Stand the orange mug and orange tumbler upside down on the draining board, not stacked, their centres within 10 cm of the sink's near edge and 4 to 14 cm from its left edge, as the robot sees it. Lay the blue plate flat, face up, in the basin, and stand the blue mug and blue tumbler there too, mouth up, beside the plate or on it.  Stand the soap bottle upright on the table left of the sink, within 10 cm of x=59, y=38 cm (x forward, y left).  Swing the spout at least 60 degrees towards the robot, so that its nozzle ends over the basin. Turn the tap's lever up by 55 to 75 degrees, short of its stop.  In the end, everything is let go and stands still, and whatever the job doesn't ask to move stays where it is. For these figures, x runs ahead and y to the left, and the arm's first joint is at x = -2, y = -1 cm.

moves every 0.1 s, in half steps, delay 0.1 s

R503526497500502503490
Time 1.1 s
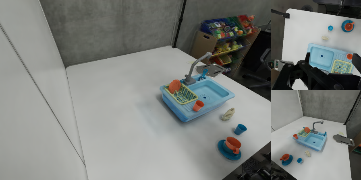C541 R626529357526597501421522443088e653457246

R508552494501506504490
R512600490502510509493
R517634486503514513500
R520660481503516516500
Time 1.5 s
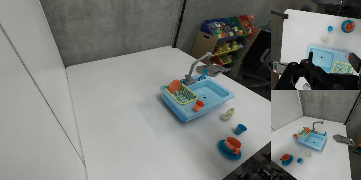C541 R627537357525597500420521444078e653457246

R522670477504518517500
R521672475504520517500
R519670476505520519500
R518670478505520519500
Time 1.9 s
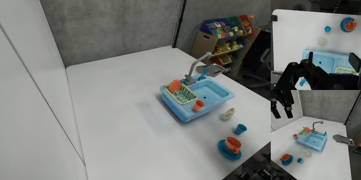C541 R632565353518598499414515451078e653457248

R516668479505520519500
R518668480504522517500
R518670480504522517500
R517670483504522517500
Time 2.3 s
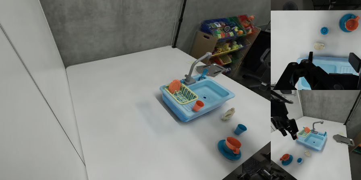C541 R634586350511599499410510458078e652457254

R520672486504520515500
R521666488503518513500
R522662490503516513500
R525652493502512509500
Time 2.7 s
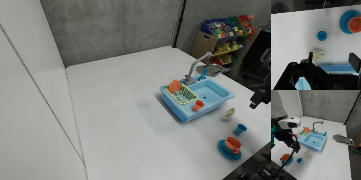C541 R636611346504600499406503467078e647460270

R526646494502508506500
R519616498
R511590501
R505552509
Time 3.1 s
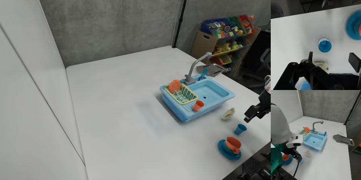C541 R640632343501600498404501472078e643468289

R501524517
R500506518
R498498517
R499498514
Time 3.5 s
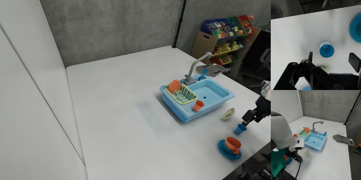C541 R641636343501600498404501472078e642471294

R499498511
R499498508
R501500504
hold
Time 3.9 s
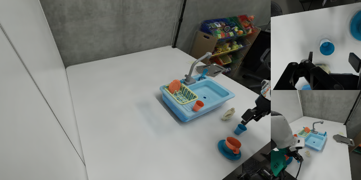C541 R640635345500600500404500471078e643471294

hold
hold
hold
R498522504
R496542511
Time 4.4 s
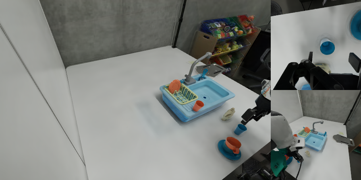C541 R640635345500600500404500471078e643472296

R498558510
R499566508
R499568506
R500564503
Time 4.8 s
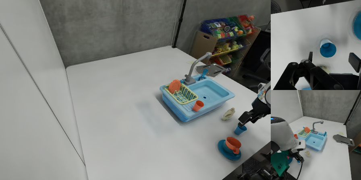C541 R640643345500600500404500471078e642477301

R500558503
R500552503
R501534504
R501520504
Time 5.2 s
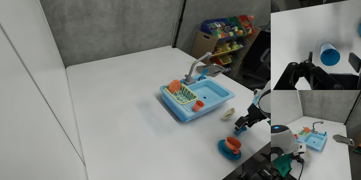C541 R640650345500600500404500471078e642483308

R501508504
R499502506
R498498504500498500460
R500498503500498500460
